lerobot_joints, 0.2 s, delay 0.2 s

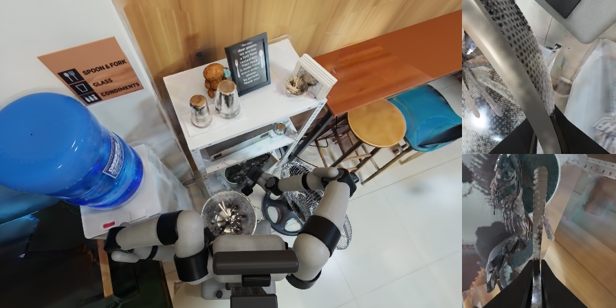R joints -67 30 -116 -95 -22 29 -2, 384 -61 -460, 51 33 -80, 41 72 56, 7. L joints -22 67 -112 -114 -75 44 -15, 95 154 -544, 35 -21 -91, -53 76 -38, 11. Camera 36 56 680, 36 -2 -93, -3 -100 1
{"right_j1.pos": -66.6, "right_j2.pos": 30.2, "right_j3.pos": -115.8, "right_j4.pos": -94.6, "right_j5.pos": -21.8, "right_j6.pos": 28.7, "right_j7.pos": -1.7, "right_grip.pos": 8, "left_j1.pos": -21.6, "left_j2.pos": 67.3, "left_j3.pos": -112.2, "left_j4.pos": -114.4, "left_j5.pos": -75.4, "left_j6.pos": 44.0, "left_j7.pos": -15.2, "left_grip.pos": 13}

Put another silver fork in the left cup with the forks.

{"right_j1.pos": -62.1, "right_j2.pos": 10.6, "right_j3.pos": -118.5, "right_j4.pos": -71.6, "right_j5.pos": -32.4, "right_j6.pos": 26.6, "right_j7.pos": -13.6, "right_grip.pos": 0, "left_j1.pos": -21.6, "left_j2.pos": 67.3, "left_j3.pos": -112.2, "left_j4.pos": -114.4, "left_j5.pos": -75.4, "left_j6.pos": 44.0, "left_j7.pos": -15.2, "left_grip.pos": 0}
